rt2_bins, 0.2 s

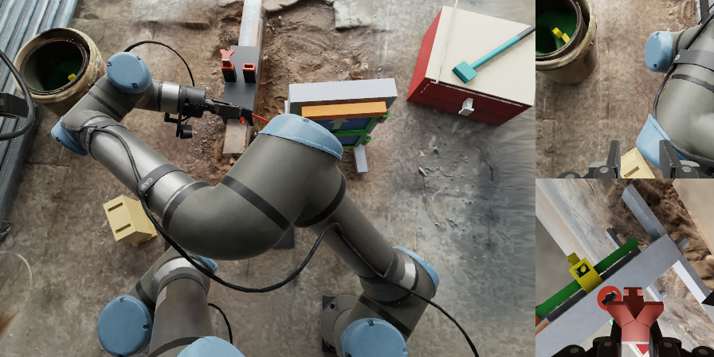R 528 57 162, 5 -92 -39, 56 35 -75, 23. L 359 390 436, 34 0 -94, 0 -100 0, 35. Camera 159 -57 831, 27 6 -96, 8 -100 -4

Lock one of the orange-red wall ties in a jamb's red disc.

0 120 132 127 105 172 158 254 128 128 128 128 128 128 152
